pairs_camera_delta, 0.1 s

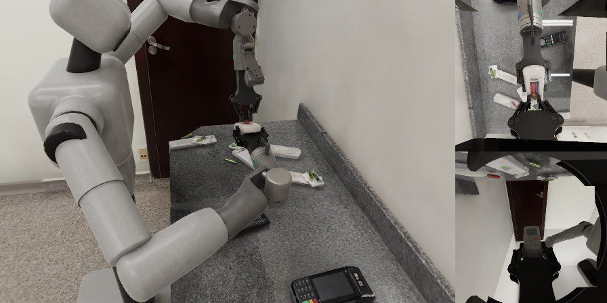R 56 -65 914, -21 -57 79, -98 11 -18, 49. L 54 -97 924, 5 95 31, -98 11 -17, 17. Camera 666, 1 -83 -56

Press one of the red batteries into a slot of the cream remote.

R: position x=+0 y=+0 z=+0 rotation rx=+0.1 ry=+0.0 rz=+0.0 grip=-19 | L: position x=+1 y=-1 z=+0 rotation rx=-0.5 ry=+0.0 rz=-0.2 grip=-1
